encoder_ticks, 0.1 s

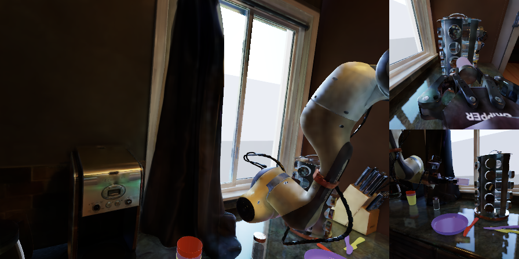R joints 14 16 -4 -137 -86 97 -26, 494 -170 209, 18 -97 -13, -98 -18 -3, 44. Camera 32 588 525, 86 -50 -10, -50 -86 8
2210,2227,2004,492,1068,3150,1756,44

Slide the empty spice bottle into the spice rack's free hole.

2214,2215,1993,469,986,3112,1750,3
